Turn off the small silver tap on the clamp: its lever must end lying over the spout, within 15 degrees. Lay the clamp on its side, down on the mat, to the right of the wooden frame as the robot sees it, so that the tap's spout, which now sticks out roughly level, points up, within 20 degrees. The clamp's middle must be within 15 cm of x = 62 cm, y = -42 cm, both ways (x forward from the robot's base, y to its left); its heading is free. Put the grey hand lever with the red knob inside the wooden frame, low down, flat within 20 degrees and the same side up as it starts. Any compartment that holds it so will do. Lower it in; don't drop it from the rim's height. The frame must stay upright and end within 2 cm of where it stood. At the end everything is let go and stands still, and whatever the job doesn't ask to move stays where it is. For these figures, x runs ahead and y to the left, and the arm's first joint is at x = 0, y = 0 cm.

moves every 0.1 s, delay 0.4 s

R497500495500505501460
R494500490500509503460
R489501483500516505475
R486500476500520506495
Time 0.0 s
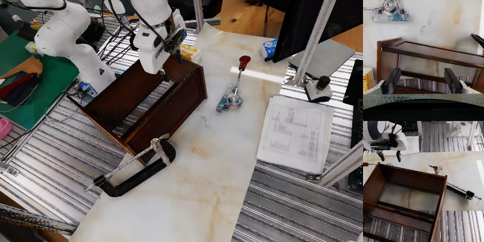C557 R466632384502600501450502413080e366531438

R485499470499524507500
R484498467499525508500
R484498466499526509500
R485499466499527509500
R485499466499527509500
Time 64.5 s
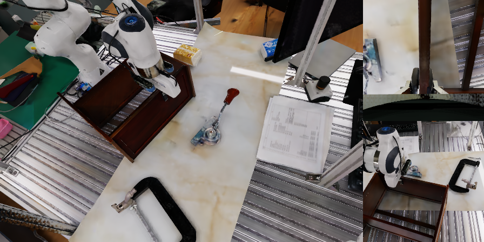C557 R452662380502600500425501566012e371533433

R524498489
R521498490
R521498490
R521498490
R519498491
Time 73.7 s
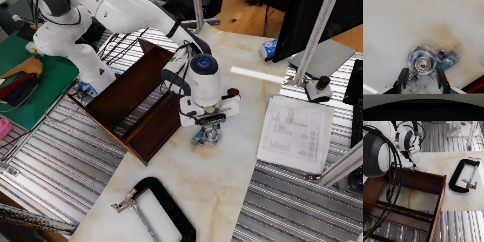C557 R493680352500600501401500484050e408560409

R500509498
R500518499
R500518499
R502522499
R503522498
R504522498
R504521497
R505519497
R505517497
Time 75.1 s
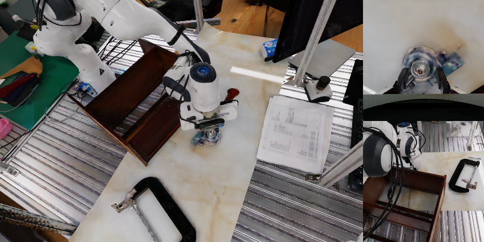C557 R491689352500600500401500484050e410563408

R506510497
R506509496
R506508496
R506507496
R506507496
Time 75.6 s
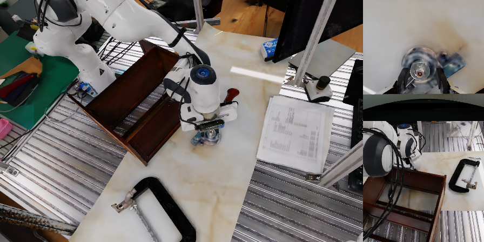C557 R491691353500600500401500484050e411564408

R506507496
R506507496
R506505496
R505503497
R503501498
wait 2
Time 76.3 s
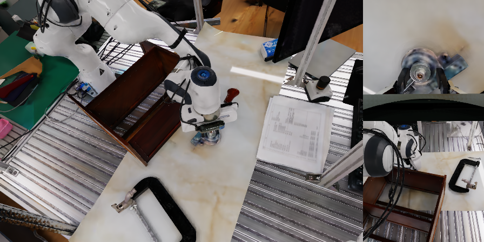C557 R492692352500600500401500484050e412565407

R498501502
R498501502
R498501502
R498501502
R498501502
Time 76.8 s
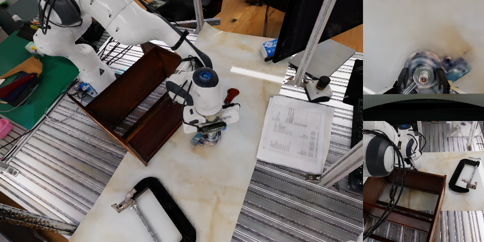C557 R493693351501600500401501484050e412566407

R498501502
R498501502
R498501502
R498501502
R498501502
R498501502501501500483
R499501502501501500483
R499501501501501500492
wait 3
R499501501500501500465
R499501501500501500465
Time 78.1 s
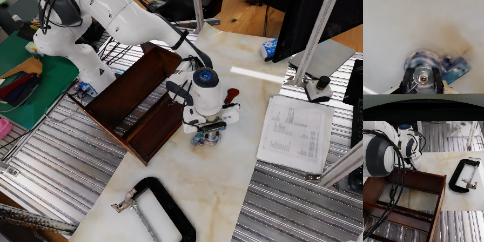C557 R493693351500600500401500484035e412566407

R499501501500501500465
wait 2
R499496501
R499490501
R499480501
R499470501
R499457501
R502444499
R505437498
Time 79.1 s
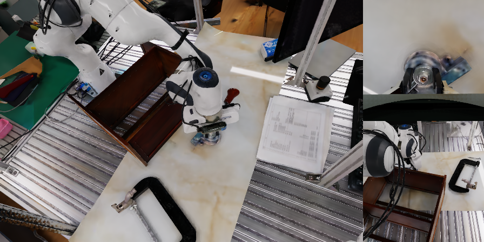C557 R493693352500600500401500485035e412566407

R506435498499500497490
R505447499498500497490
R505460499498500497490
R505471499498500497490
R504477500499500497490
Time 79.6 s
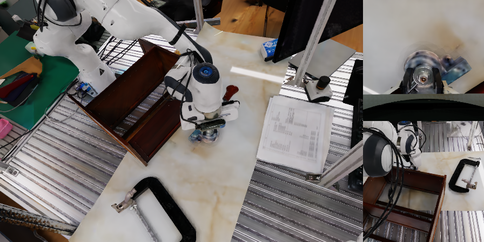C557 R491686352498600502401498485035e411563408

R504477499
R504477499499500497490
R503478499499500497490
R502482500
R500489501
R497497502
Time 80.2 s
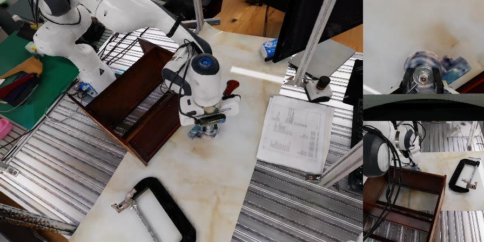C557 R492679352498600502401498485035e408560409

R497503502
R498505501
R500504500
R502502499
R503500498
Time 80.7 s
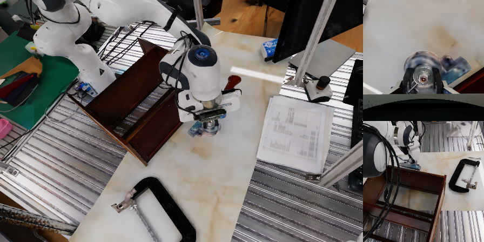C557 R493673352501600501401501486035e406557411

R503500498
R503492498
R503484498
R503469498
R502456499
R500443500
R500435500
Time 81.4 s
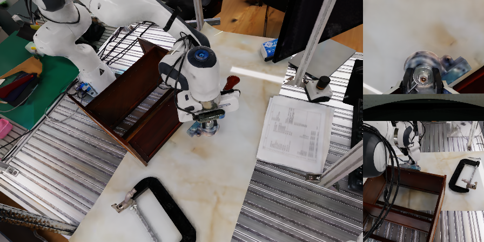C557 R492674352500600501401500486035e406556411

R499430500
R499430500
R494434501
R489439502500499501490
R477447504499499500490
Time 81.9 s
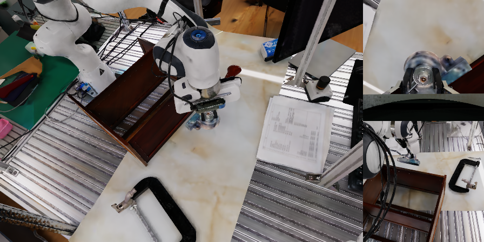C557 R493658352501600500401501486035e401551414

R467452507
R458464510498499500490
R451473513
R453482514498499500490
R451488514
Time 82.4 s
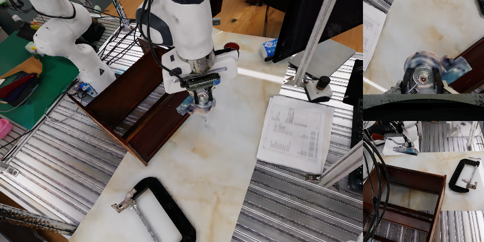C557 R490634353502600500401502485035e393544419

R451492513497499499490
R455494510497499498490
R453496509496498498490
R451496509496498498490
R453496508496499498490
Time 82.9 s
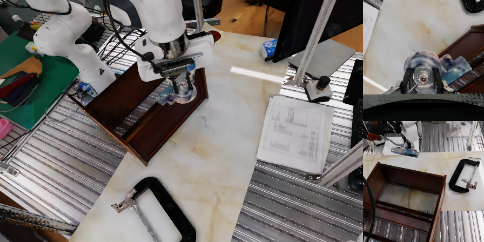C557 R475625358502600500401502485035e380536427

R451496508495499498490
R450495508495499498490
R453495507494499499490
R451495507494498499490
R452494506494498499490
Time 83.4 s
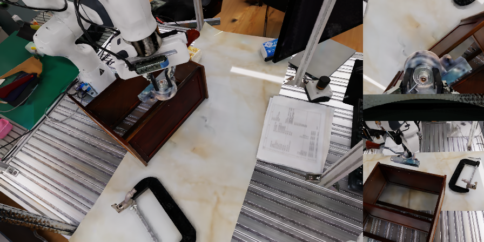C557 R459625363505600500401505484035e367532435

R456494505494498499490
R460493503494499499490
R466493500494499499490
R472493498494499500490
R477493496494499500490
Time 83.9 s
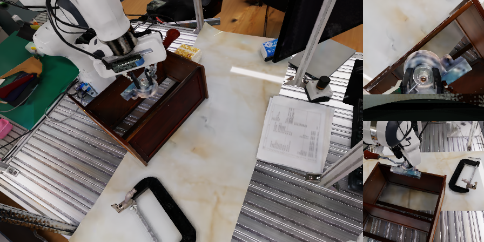C557 R443626368507600499402507484035e353531443

R482492494494499500490
R484492493494499500490
R485492492494499501490
R485491491494499501490
R486491491494499501490
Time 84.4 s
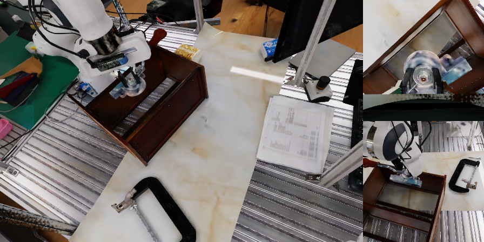C557 R433626372509600499402508483035e343532450

R486491491494500501490
R488491490494500501490
R491490490495500501490
R493490489495500501490
R494490488495499501490
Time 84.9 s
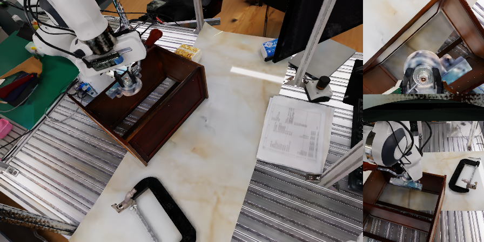C557 R429627373509600498402508483035e340533452

R495490488495499501490
R495490488495499501490
R496490490495500501490
R498492493497500500490
R500495496
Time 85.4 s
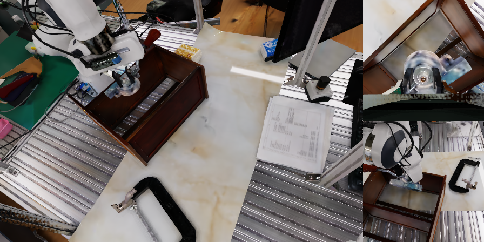C557 R428627373509600498402508483035e339533453

R502497498
R502499499
R502500499
R502500499
R501501499
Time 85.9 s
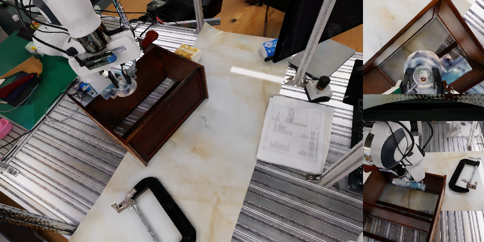C557 R426625370509599494402508483035e338533454

R501501499
hold
R501513499
R501525499
R502540499
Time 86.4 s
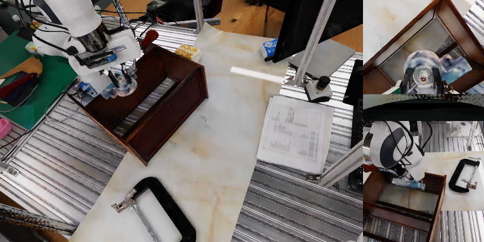C557 R426624371509599494402508482035e338533454

R501552500
R499551501
R498551501
R498551501
R498546501
R497548502
R497550502
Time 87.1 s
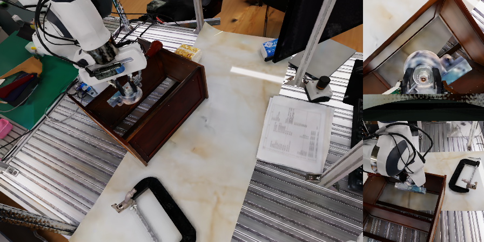C557 R427637370509599493402507482035e343532451

R496547502
R496550503
R496551503
R496547503
R498549503
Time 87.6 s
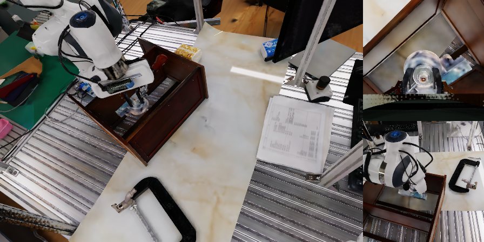C557 R428653369508599493402507482035e352531444

R499550503
R499543503
R500541504
R501535504
R502530503
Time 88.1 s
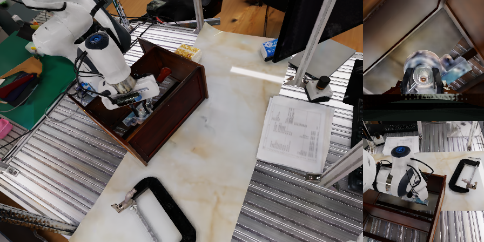C557 R428669368508599492402506481035e364532434

R502524503
R502520504501501501490
R501518505
R501516506
R500515506
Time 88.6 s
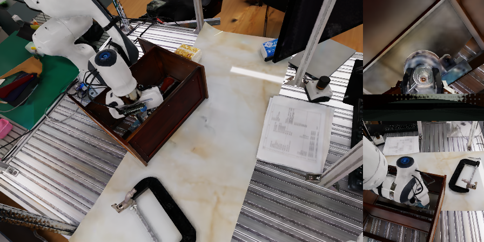C557 R428682367508599493402507481035e375535425

R499514506
R499513506502502500490
R498513506
R497511505
R496508505
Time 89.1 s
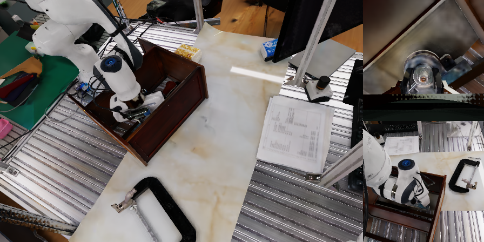C557 R429687367507600493402506481035e380537422

R495506504
R494504504
R494503504
R494503505
R494503505
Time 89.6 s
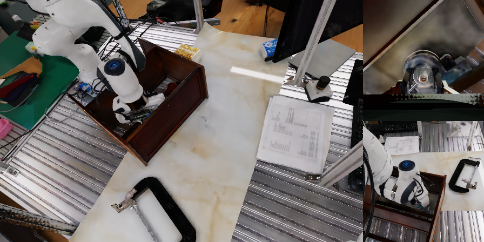C557 R430690367507600494402506481035e383539420

R495503505500500500519
R496502505500500500519
R496501504500500500515
R495501505
R495501505
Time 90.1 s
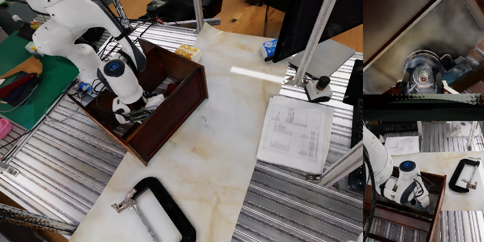C557 R430691367507600495402506483036e383539420

R497500504
R498499502
hold
hold
hold
